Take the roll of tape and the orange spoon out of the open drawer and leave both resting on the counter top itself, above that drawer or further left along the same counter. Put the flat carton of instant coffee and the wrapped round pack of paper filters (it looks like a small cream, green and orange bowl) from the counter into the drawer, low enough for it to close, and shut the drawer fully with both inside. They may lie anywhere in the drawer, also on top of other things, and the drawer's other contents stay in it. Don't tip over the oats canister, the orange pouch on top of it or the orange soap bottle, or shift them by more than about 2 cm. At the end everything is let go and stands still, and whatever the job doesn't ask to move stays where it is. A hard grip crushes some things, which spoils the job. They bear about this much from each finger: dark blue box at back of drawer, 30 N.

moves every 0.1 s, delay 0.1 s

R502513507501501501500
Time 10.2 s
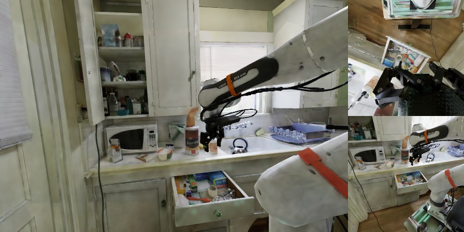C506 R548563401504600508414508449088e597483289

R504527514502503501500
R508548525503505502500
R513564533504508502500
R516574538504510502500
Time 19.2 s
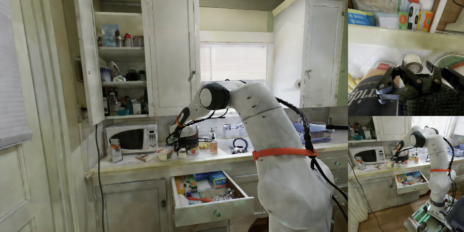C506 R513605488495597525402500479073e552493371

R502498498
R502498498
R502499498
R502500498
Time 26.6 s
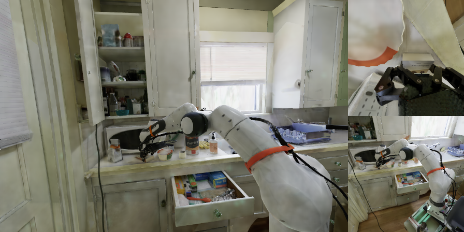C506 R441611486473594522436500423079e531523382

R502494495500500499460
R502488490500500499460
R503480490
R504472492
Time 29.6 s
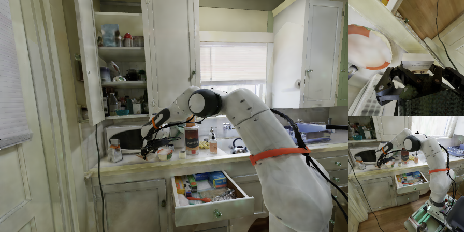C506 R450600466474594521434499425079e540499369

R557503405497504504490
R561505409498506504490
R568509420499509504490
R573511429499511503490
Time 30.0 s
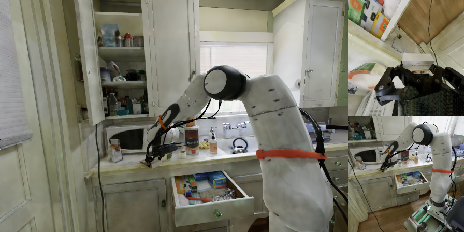C506 R464602442473594520431495428079e550485355

R578516444500515503490
R582519457500517503490
R586523477501520502490
R587526492502522501490
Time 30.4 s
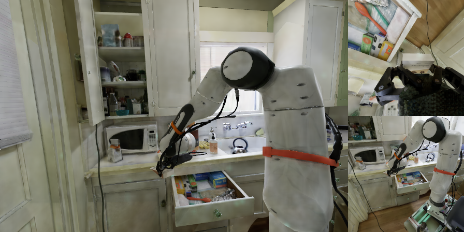C506 R485609426475594522422493438079e559478345

R585529504503524501490
R581532510503524501490
R575537514503523500490
R569544517503522500490
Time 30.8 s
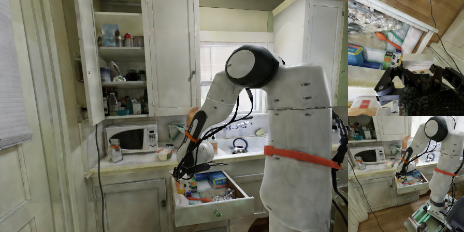C506 R512619426481594528409494460079e563478345

R549550520503517499490
R530556521503513498490
R511554532502508498490
R498550545502505498490
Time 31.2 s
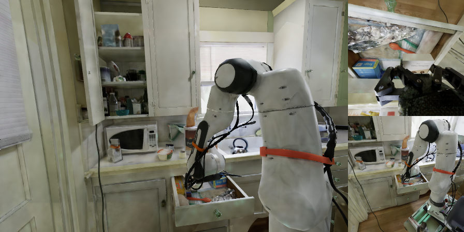C506 R528632429488594532403496477079e559482355

R491538559502503499490
R489527568502502500490
R489518571
R489514569
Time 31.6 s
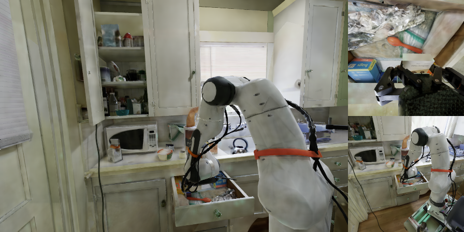C506 R527642442491594534402498480079e553491367

R489511557
R489510546
R490511532
R491512523
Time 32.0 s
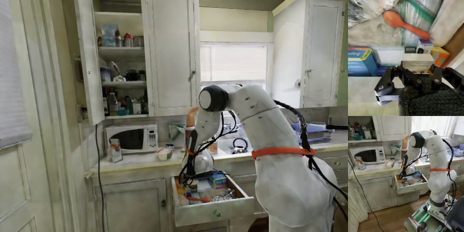C506 R526643458492593535402498482079e552496374

R492511515
R494509509
R495506506
R496505505
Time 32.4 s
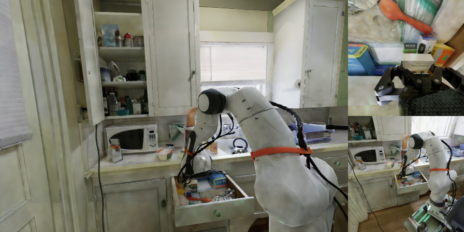C506 R525645462492593535402498482079e551499377

R496504504
R496504504
R497503504500498500514
R499503503500498500509
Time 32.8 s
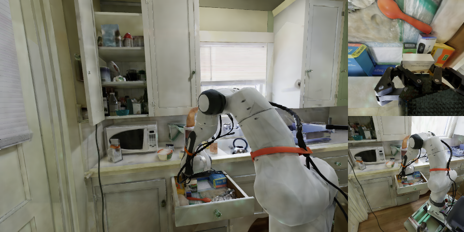C506 R524646462491593534402497482079e552500377

R500502502500499500509
R500501500500499500505
hold
hold
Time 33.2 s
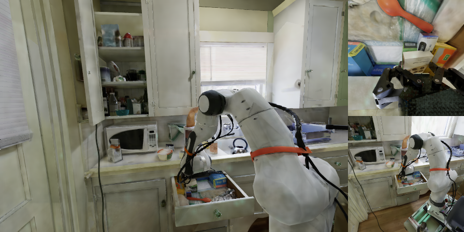C506 R524646463490593534402497480088e552500378

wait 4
R501486496
R502473494
R503465489500499499500
R505461484499497498500
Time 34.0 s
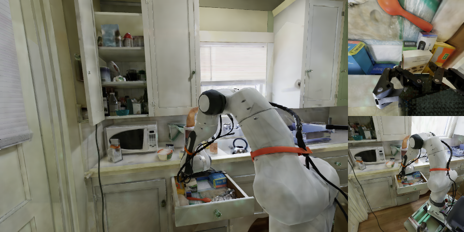C506 R524644464490593535402497480088e553499377

R509464472497490495500
R512469463496484493500
R515478458494476491460
R517486457493471491460
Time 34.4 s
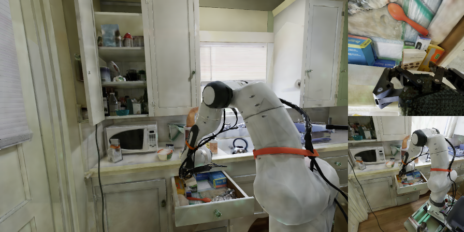C506 R524636459491595531405501469087e556492371

R518492460493468491460
R518496464492466491461
R517499466492466491471
R515500468492465491481
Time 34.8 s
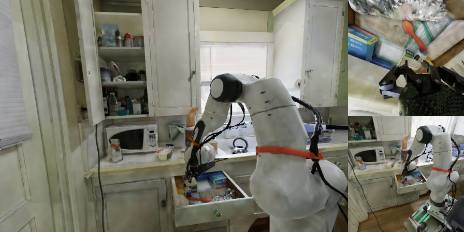C506 R528636448491598520421505439050e562488367

R513504470492465491491
R512507471492465492500
R511513474493466492500
R510519477493467493500
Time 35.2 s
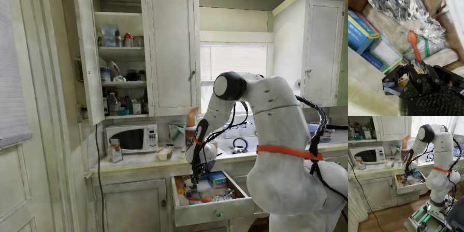C506 R532638440495600509448505414036e565487367

R507526483494473495500
R504531488494478496500
R502524494496487498500
R500515500498493499500
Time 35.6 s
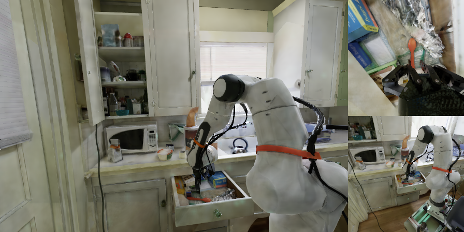C506 R535645434499600502474501403036e566489370

R499507504
R499502505
R499500504
R500500503
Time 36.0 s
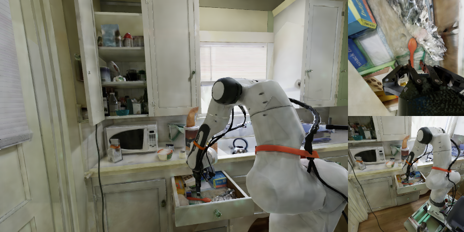C506 R534648434500600500479500402036e565491373

R500501502
hold
hold
hold
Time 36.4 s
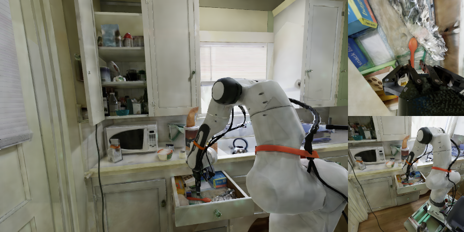C506 R534648434500600500479500402036e565491373

hold
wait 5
R499512501
R498524502
R498529502
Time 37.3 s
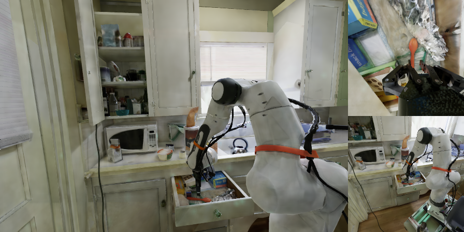C506 R535649434500600500479500402036e565492374

R496531502
R495525502
R495517503
R495512503
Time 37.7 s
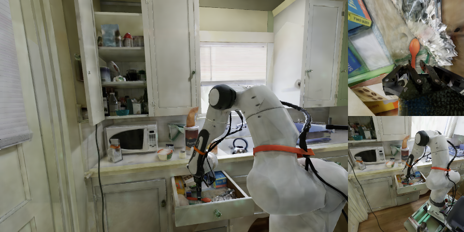C506 R535657434500600499480499402036e564497379

R495508503
R495505503
R496504502
R496502502
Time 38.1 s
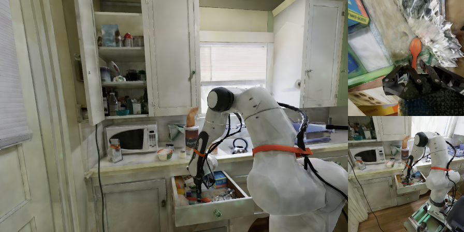C506 R535659434500600499480499402036e563499381

R496501501
R496501501501502501464
R496501501501502501464
R497501501501502500467
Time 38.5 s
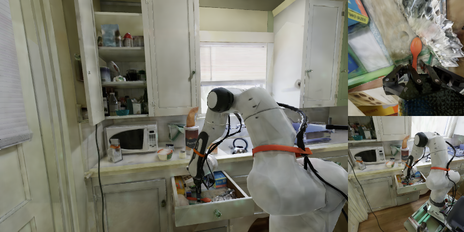C506 R535659435500600499480499402028e563499381

R498501500501501500477
R498501500500501500485
R499501500500500500485
R500501500500500500485
